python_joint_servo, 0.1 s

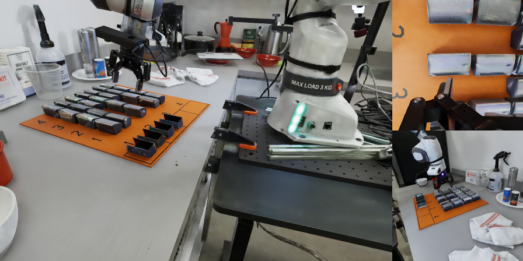R joints 43 31 -43 -133 70 152 36, 530 -22 90, 19 15 -97, 98 -8 18, 87. Camera 94 594 350, 25 -83 -50, -95 -32 5
arm.servo_j([0.756, 0.547, -0.747, -2.316, 1.229, 2.655, 0.623])
arm.gripper.move(0.087)

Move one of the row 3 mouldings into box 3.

arm.servo_j([0.837, 0.740, -0.812, -2.174, 1.080, 2.717, 0.869])
arm.gripper.move(0.088)
